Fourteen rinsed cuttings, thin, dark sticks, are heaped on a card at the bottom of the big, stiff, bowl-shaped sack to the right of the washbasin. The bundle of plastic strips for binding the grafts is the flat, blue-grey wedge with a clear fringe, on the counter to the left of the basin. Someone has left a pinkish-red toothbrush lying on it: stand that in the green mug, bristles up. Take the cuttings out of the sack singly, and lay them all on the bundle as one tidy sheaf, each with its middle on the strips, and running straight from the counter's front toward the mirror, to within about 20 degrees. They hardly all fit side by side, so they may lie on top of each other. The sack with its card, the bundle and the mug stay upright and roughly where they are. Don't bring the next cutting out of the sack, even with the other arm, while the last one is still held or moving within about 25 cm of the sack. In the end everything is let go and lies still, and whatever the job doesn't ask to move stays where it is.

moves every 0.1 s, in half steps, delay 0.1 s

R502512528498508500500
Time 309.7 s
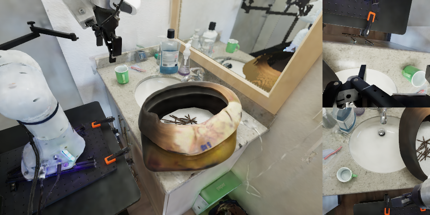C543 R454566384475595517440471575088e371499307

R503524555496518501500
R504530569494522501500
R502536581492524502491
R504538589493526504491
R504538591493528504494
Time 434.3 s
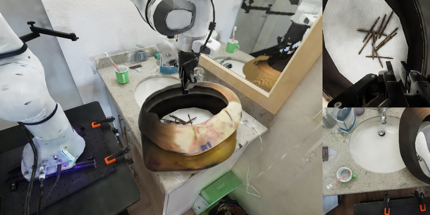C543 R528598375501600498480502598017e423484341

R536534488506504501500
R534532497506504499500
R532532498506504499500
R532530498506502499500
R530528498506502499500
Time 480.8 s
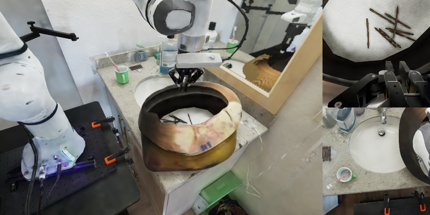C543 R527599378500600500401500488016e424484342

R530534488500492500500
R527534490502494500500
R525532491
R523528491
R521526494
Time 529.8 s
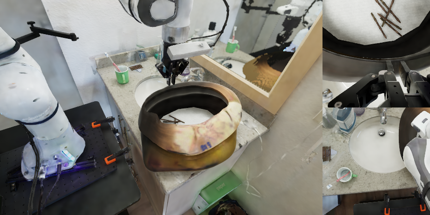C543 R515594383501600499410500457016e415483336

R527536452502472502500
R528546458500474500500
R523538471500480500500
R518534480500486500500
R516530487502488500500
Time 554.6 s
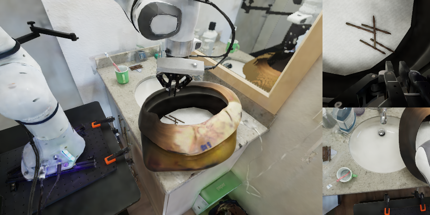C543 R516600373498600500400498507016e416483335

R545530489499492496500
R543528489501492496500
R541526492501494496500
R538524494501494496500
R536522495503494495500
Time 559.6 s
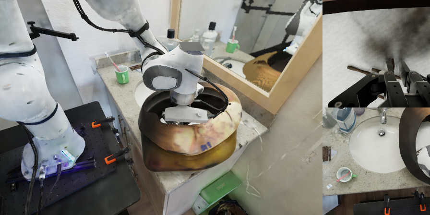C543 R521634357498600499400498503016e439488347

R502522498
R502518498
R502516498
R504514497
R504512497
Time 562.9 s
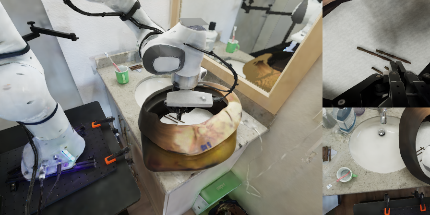C543 R523617361501600502400501501005e428484340

R498452513495504503495
R498482500495504503495
R499496494493504504495
R499498494493504504495
R501498494493504504495
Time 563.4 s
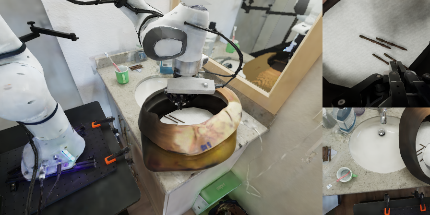C543 R523609364501600503400501501005e423483338

R501498496495502503495
R504498497
R505500497
R505502497
R504504497
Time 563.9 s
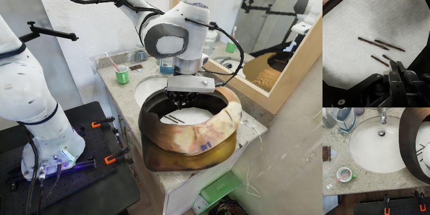C543 R523609364500600500400500502005e423483338

R502504498
hold
hold
hold
hold
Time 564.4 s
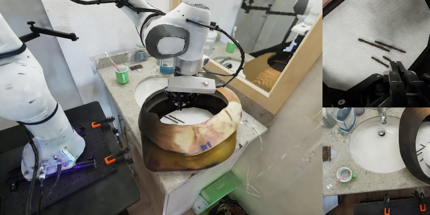C543 R523609363499600500400499502005e423484338

hold
R505466493500508498495
R511432483500514498495
R496412503500524500495
R481404526502530500495
R461430557502528498495
R449458578502524498495
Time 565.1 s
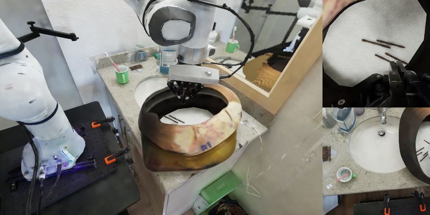C543 R524599364499600499401499514005e420483336

R443480583502520498495
R440496584502518500495
R437502580502518500495
R442502567502516500495
R443504569502518500495
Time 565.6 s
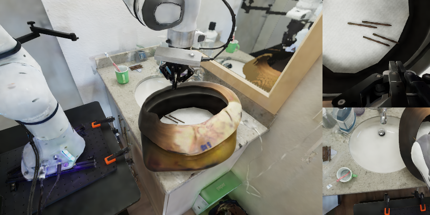C543 R517595380499600498403500526005e416483336

R441504573504518499495
R444504566504516499495
R443506573506518499495
R442508577506518499495
R447510570506518499495
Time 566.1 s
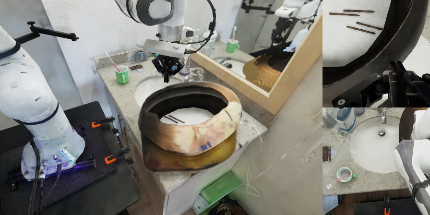C543 R510596392500600497406501535005e415483338

R446514576508518498495
R447518580508520500495
R452520573508518500495
R452526577506518501495
R453530579506518501495
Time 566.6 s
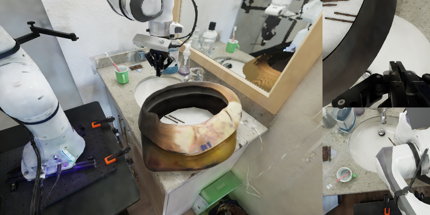C543 R502597406500600497410501544005e415483340

R458530574506516501495
R457532578506518501495
R456532583506520501495
R459530578506518501495
R458530584507518503495
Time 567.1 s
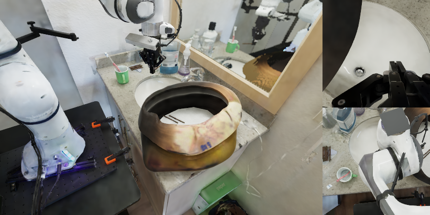C543 R494602418501600497415502553005e417483345

R459532588507520503495
R458534592507520503495
R467528576505518503495
R465530577505518503495
R463530581505518503495
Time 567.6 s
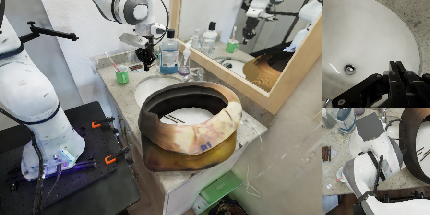C543 R486607431501600497420502561005e420484351

R459532590505520503495
R464528575505516503495
R465530577505516503495
R463530579504518501495
R461532588504520501495
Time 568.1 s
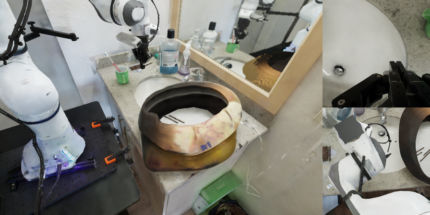C543 R480611444500600498427502568005e424486358

R466528574504516501495
R469530576504514501495
R469532578502516500495
R464534585502518500495
R470530571502514500495
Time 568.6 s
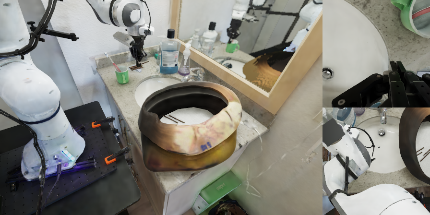C543 R473616457500600499434501575005e427489366

R468530574502514500495
R469532578502516500495
R465534587502518500495
R470528573502514502495
R468532574502514502495
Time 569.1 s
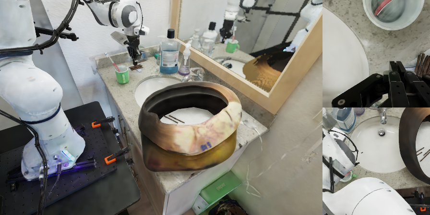C543 R466620470500600498441501581005e429493375

R470534573502516502495
R468534572502516502495
R474528560502512502495
R481534547502508500495
R490536533502506500495
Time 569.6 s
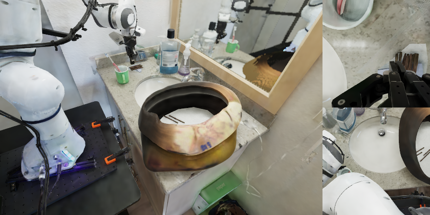C543 R460625481500600499448501585005e430499383

R495538524
R496536519
R497530517
R497526515
R497522515
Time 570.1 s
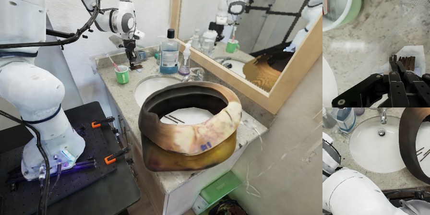C543 R459631484499600499449501586005e432502388

R499522515502504500495
R499522515
R498516513
R500512510
R502508508
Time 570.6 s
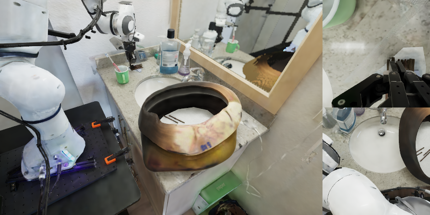C543 R458634485499600498450501586005e432504390

R502504508
R502504508
R501504506
R500502502
R500502500
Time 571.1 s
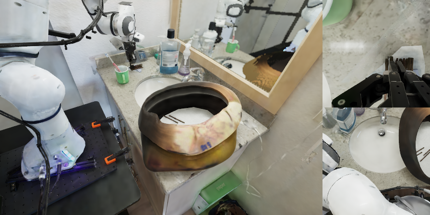C543 R458635486500600499450501587005e432505390

hold
hold
hold
R500500498500500500514
R500500498500500500511
R500500498500500500510
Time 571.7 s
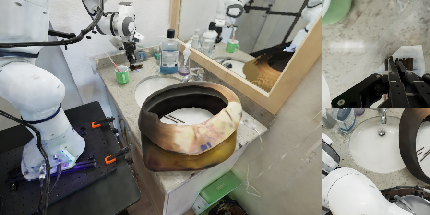C543 R458635486500600499450500587011e432505390

hold
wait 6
R503466493
R506432489500498500500
R519410463500488500500
R532398434498478502500
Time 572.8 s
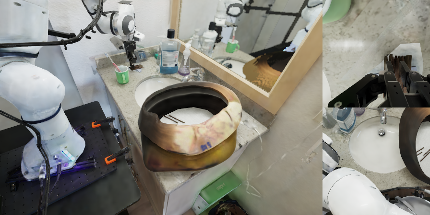C543 R459632487500600500450500587016e432504389

R539412410498470502500
R540432394497466505500
R531450390497464507500
R513466412497470507500
R508466417498470509500
